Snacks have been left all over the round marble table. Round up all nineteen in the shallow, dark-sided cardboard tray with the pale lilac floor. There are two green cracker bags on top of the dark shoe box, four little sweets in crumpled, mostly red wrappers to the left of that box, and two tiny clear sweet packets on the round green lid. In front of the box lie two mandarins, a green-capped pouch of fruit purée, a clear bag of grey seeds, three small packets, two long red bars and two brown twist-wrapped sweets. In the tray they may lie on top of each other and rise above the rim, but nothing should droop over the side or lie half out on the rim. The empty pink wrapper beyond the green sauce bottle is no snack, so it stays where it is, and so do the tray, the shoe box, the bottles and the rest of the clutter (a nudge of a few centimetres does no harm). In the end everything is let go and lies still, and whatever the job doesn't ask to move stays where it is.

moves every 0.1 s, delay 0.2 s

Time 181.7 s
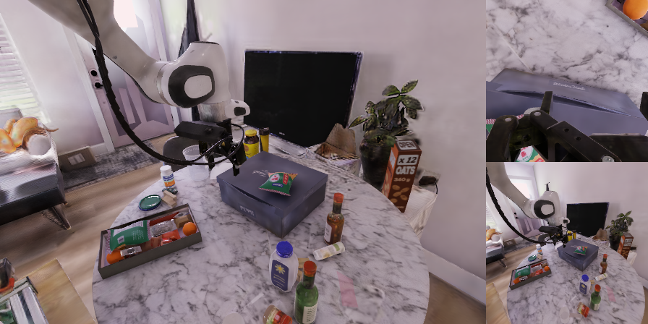C528 R488590404503600501414502550088e414467328

R588521539499483503500
R571525535499486503500
R556528531500489504500
R532527525500492504500
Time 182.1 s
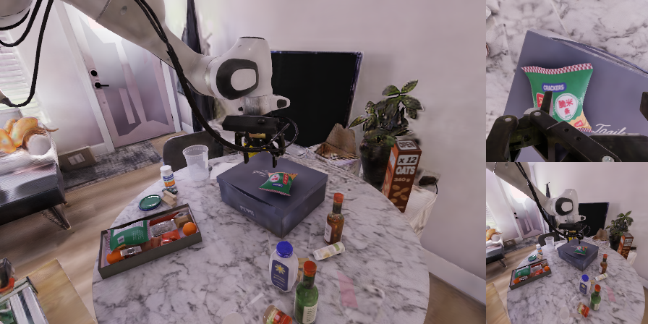C528 R514590410503600500408503538088e425479339

R516522520501494504500
R505517516501495504500
R500513513502496504500
R499511510502496504500
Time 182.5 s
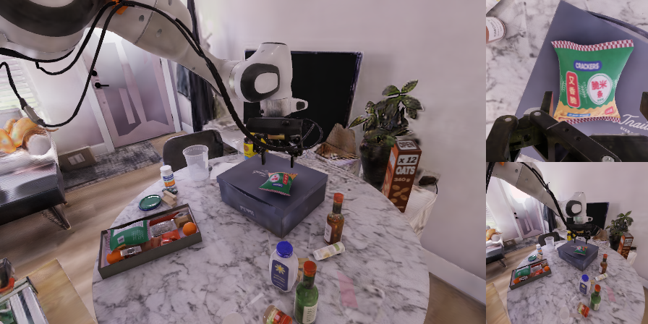C528 R523594414504600498406504535088e432488344

R499512508502496504500
R500512506501497504500
R502510504501498502500
R502506503
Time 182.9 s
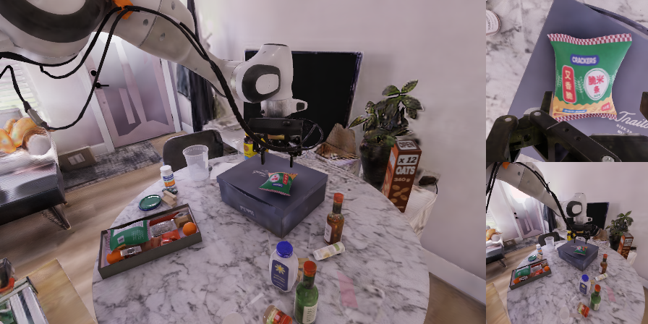C528 R522596416501600500405501532088e433489345

R501501502
R499498501
R498497501
R498497499
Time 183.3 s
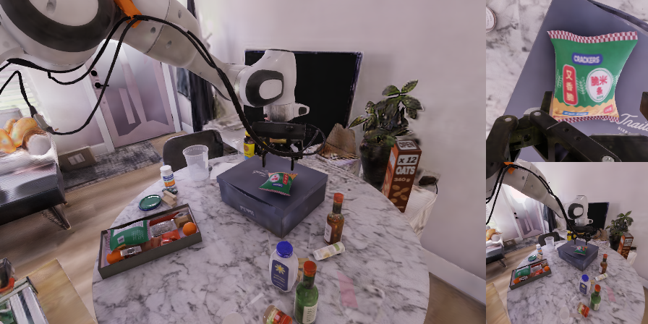C528 R523598417500600500405500531088e434492345

R498498498
R498498498
R498498498
R498498498
R498498498
R498498498
R501505500
R504512501499502500500
R504520501
R504528501499503500500
R505533502500504500500
R506535504500504499500
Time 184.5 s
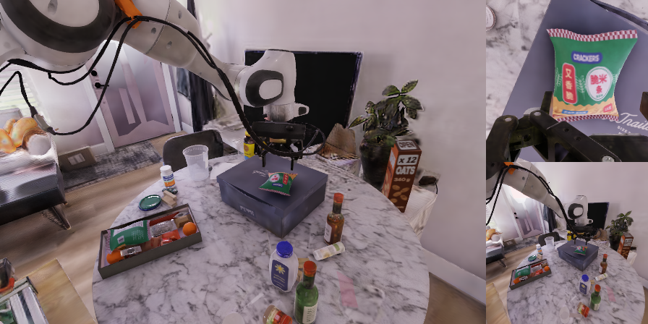C528 R522599416499600500405500531088e435493346

R508534505501504499500
R509532506501503498500
R509528507502503498500
R510524508502503498500
